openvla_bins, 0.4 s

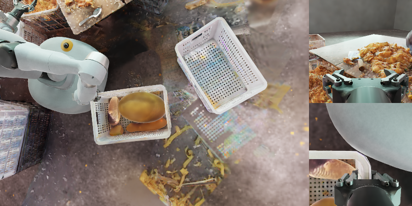R -392 -61 1272, 2 -6 100, -13 -99 -6, 31. L -801 -692 1145, 42 -87 25, 91 40 -15, 102. Camera 1438, -14 -3 -99

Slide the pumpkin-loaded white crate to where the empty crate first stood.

130 147 125 118 129 129 76 128 128 128 128 128 128 255
